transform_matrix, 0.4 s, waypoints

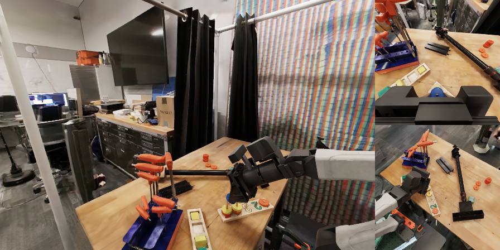R 275 25 91, 78 14 -62, 17 -98 0, 32. Camera 62 454 470, 69 -68 -24, -71 -71 -2
matrix: 0.607 0.174 0.775 0.275 0.109 -0.985 0.136 0.025 0.787 0.002 -0.617 0.091; gripper: 0.032

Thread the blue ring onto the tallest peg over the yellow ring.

matrix: 0.613 0.179 0.770 0.279 0.110 -0.984 0.141 0.026 0.783 -0.002 -0.622 0.086; gripper: 0.021
